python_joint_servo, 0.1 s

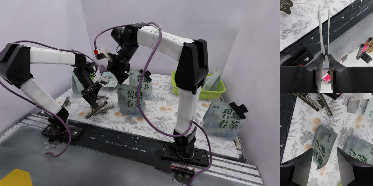R joints 57 96 103 -66 -16 -47, 190 35 255, 4 56 -83, 94 27 22, 48. L joints -18 75 52 -69 35 2, 121 164 124, -20 -53 -82, -27 -78 57, 12. Camera -365 -186 576, 80 17 -57, 20 -98 -1
right.servo_j([1.000, 1.668, 1.796, -1.153, -0.282, -0.828])
right.gripper.move(0.048)
left.servo_j([-0.323, 1.304, 0.905, -1.200, 0.605, 0.030])
left.gripper.move(0.012)

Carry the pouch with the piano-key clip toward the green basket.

right.servo_j([0.916, 1.878, 2.041, -1.399, -0.274, -0.599])
left.servo_j([-0.323, 1.304, 0.905, -1.201, 0.605, 0.030])
left.gripper.move(0.000)
